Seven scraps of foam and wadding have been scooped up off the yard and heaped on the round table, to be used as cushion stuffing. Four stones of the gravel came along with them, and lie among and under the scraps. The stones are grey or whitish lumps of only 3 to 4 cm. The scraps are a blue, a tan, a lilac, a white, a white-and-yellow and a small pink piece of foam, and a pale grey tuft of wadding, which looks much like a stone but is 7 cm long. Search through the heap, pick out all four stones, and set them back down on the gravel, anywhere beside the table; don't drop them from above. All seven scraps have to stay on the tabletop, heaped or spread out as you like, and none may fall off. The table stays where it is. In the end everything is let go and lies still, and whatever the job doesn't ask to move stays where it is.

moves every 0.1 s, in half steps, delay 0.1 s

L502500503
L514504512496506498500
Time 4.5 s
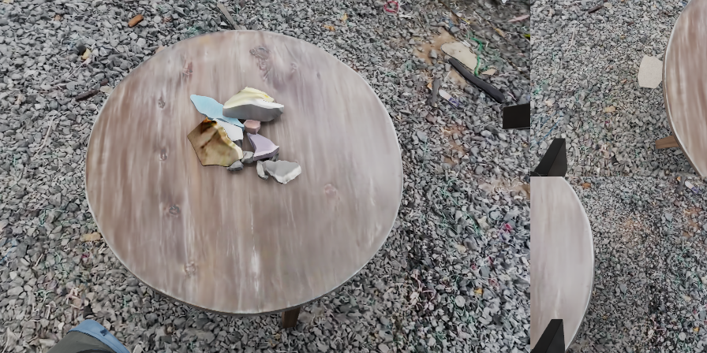C563 R597641344499588547600500501088 L405643341502589546600497502087

L528508527492512499500
L547514543486518498500
L563520556483522497500
L583528566480528497500
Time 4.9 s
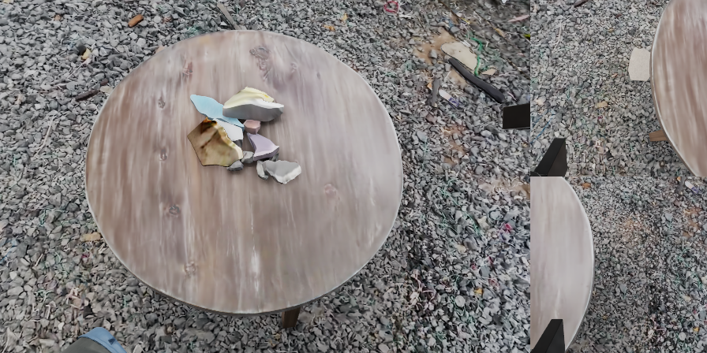C563 R597641344499588547600500501088 L411645346506591541600496494087

L605538573477532499500
L626548575475534503500
L647556573475536506500
L665564568477538509500
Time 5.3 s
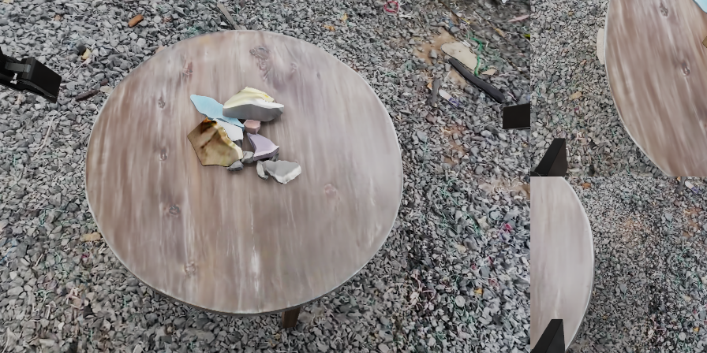C563 R597641344499588547600500501088 L430652359513596525597493476087

L681572556478538511500
L690578540480538514500
L691580525482536515500
L684578508484532516500
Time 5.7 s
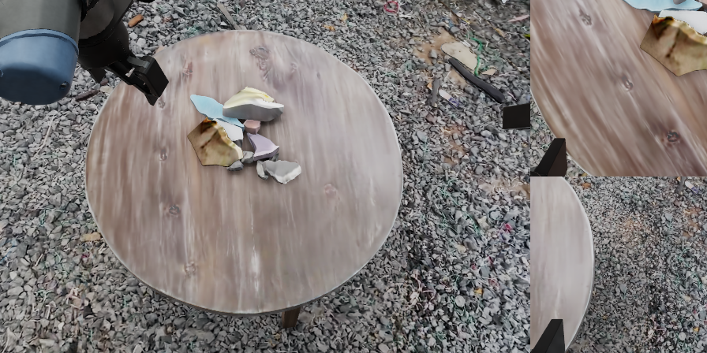C563 R597641344499588547600500501088 L462665368510599509589495454087

L669574497489528515500
L642564486492524513500
L607550486495518511500
L566530490497512507500
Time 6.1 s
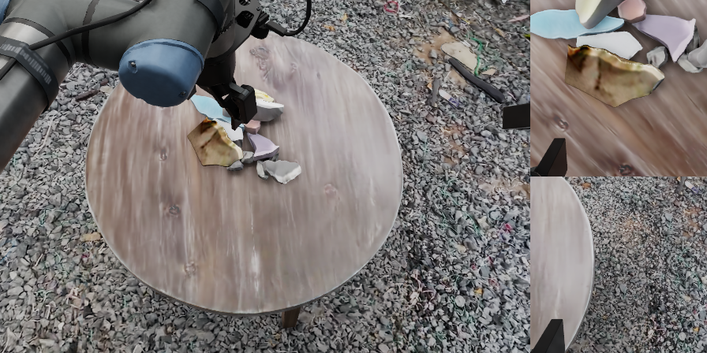C563 R597641344499588547600500501088 L491678367502600501580499440087

L529514497
L508504501
hold
hold
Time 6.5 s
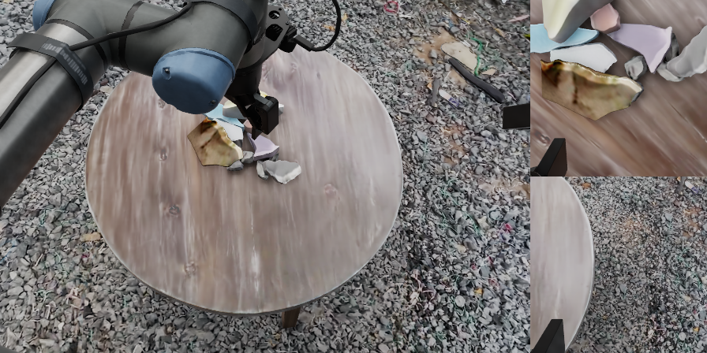C563 R597642344499588547600500501088 L497680366500600500577500437087

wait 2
L504514495500506500500
L512548482500524500500
L521592463500544500500
L523616450500558500500
L520612445500556500500
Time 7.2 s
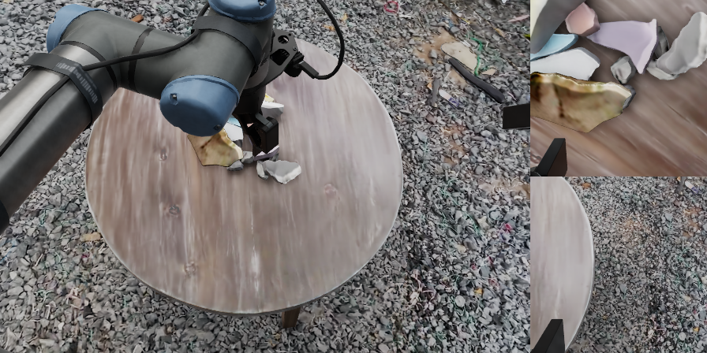C563 R597642344499588547600500501088 L499691362500600500565500424087

L513580456498540501500
L506540477498520501500
L501510494
hold
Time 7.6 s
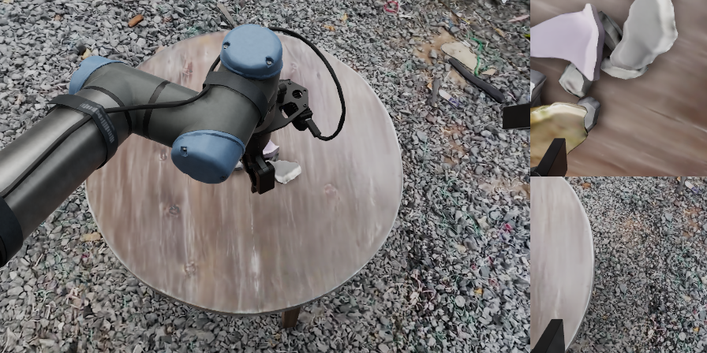C563 R597642344499588547600500501088 L502703356499600500547500411087

hold
hold
L499508498499506498460
L499516498499514498460
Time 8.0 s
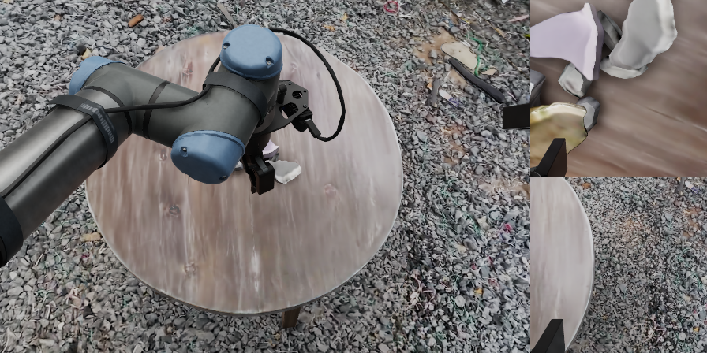C563 R597642344499588547600500501088 L501703356499600500546500411087

L499524498500522497460
L499524498502522499473
L499524498500522500487
L499522498500522500500
